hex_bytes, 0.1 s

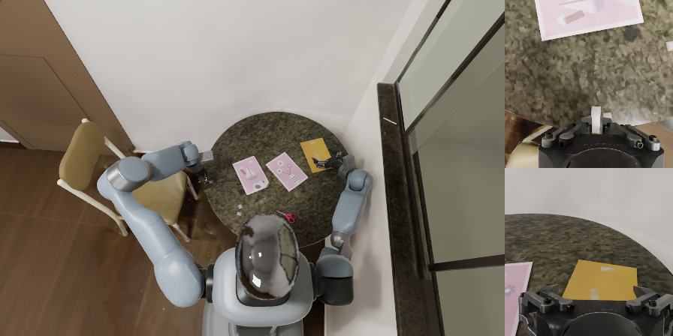R 372 1317 773, -39 53 75, 89 0 46, 103. L -183 1326 614, 18 98 3, 21 0 -98, 12. Camera 1370, 2 89 46, 100 -2 0

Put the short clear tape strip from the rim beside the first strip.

8008008008008008000007D57B085480C7FE823FFF
